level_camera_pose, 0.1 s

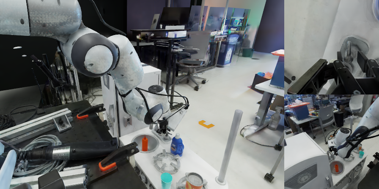R 146 581 764, 25 92 30, -58 38 -72, 33. Camera 647, 0 41 91, 100 0 0
R536645441525592530442538428033

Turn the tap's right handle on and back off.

R536644441525592530442539428000
